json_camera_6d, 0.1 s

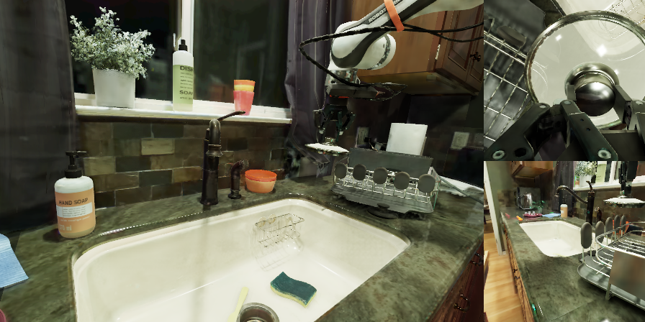R 302 -79 809, -5 94 33, -100 -6 1, 43. Camera 280, 7 -98 -19
{"arm": {"position": [0.302, -0.079, 0.809], "rotation": [-0.034, 0.329, -0.944, -0.998, -0.061, 0.015], "gripper": 0.043}}

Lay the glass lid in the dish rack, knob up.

{"arm": {"position": [0.370, -0.092, 0.854], "rotation": [-0.073, 0.381, -0.922, -0.997, -0.032, 0.066], "gripper": 0.003}}
